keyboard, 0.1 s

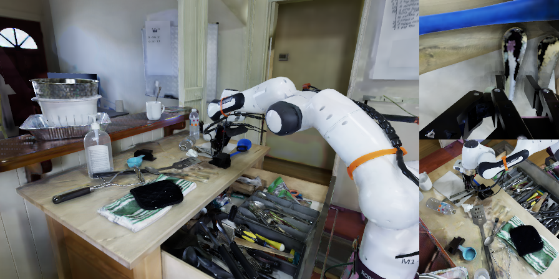R 55 444 1193, -15 98 15, -71 0 -70, 30. Camera 464, 1 30 95, 100 -2 0

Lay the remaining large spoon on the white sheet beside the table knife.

> r14 s1 x1
